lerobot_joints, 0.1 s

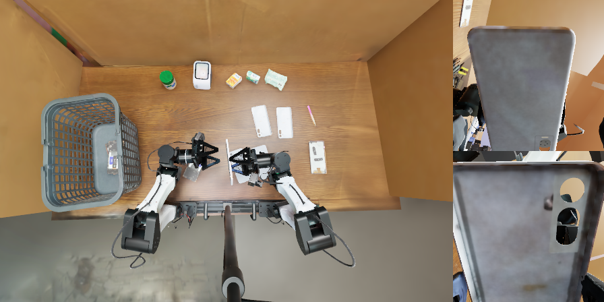R joints 16 78 23 61 -78 -64, 203 -17 251, -9 100 3, 35 0 94, 81. L joints -8 78 26 50 80 -108, 236 47 247, 2 -100 0, 33 1 94, 95. Camera 141 1 1019, 15 0 -99, 0 -100 0
{"right_j1.pos": 16.2, "right_j2.pos": 78.1, "right_j3.pos": 23.0, "right_j4.pos": 60.9, "right_j5.pos": -78.5, "right_j6.pos": -64.0, "right_grip.pos": 85, "left_j1.pos": -7.7, "left_j2.pos": 77.5, "left_j3.pos": 25.7, "left_j4.pos": 49.6, "left_j5.pos": 80.3, "left_j6.pos": -108.5, "left_grip.pos": 100}

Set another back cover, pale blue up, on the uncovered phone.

{"right_j1.pos": 16.5, "right_j2.pos": 80.8, "right_j3.pos": 24.2, "right_j4.pos": 63.3, "right_j5.pos": -79.4, "right_j6.pos": -63.0, "right_grip.pos": 81, "left_j1.pos": -8.4, "left_j2.pos": 77.9, "left_j3.pos": 25.3, "left_j4.pos": 50.1, "left_j5.pos": 80.6, "left_j6.pos": -110.1, "left_grip.pos": 100}
